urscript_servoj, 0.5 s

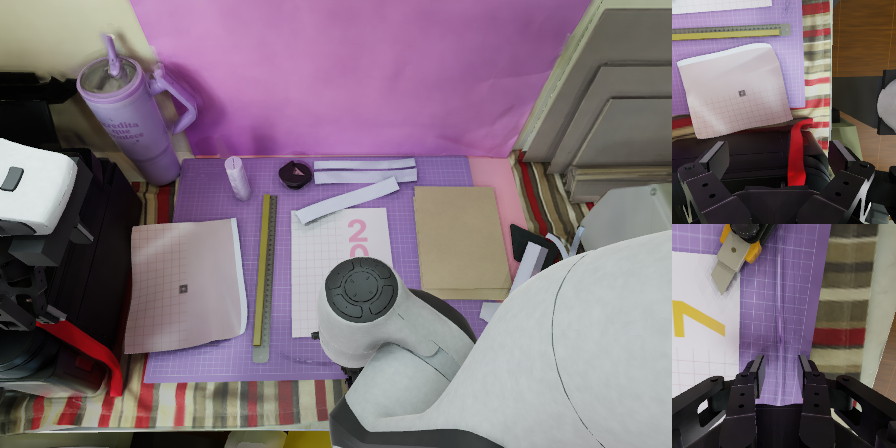R joints 18 12 22 -153 -16 164 91, 302 -21 33, 1 0 -100, -99 -16 -1, 30. L joints -1 -39 0 -154 -1 113 45, 329 299 296, -2 -1 -100, -100 1 2, 85. Camera 154 2 757, 47 0 -88, 2 -100 1
servoj([0.3084, 0.2073, 0.3849, -2.6698, -0.2849, 2.8558, 1.5879]) # right
rq_move(165) # right
servoj([-0.0190, -0.6894, 0.0076, -2.6818, -0.0108, 1.9711, 0.7882]) # left
rq_move(0) # left

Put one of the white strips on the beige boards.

servoj([0.3298, 0.2487, 0.3554, -2.6536, -0.3199, 2.8752, 1.6158]) # right
rq_move(166) # right
